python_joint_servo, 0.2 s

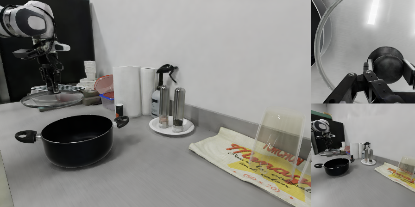R joints 16 14 11 -127 -5 142 21, 489 261 203, 1 2 -100, -20 98 2, 47. Camera 269 -611 393, 67 68 -30, 71 -70 2
arm.servo_j([0.284, 0.247, 0.198, -2.222, -0.086, 2.480, 0.367])
arm.gripper.move(0.047)

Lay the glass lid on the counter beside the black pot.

arm.servo_j([0.339, 0.364, 0.185, -2.123, -0.139, 2.481, 0.464])
arm.gripper.move(0.007)
